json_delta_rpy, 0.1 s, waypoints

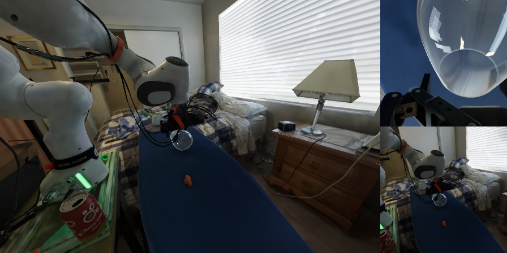R 401 -29 35, 2 47 -88, -100 3 0, 87. Camera 240 -562 289, 38 84 -38, 89 -45 -11

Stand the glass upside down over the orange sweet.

{"arm": {"position": {"x": -2.0, "y": -8.5, "z": -10.1}, "rotation": {"roll": -5.3, "pitch": 0.1, "yaw": 2.1}}}
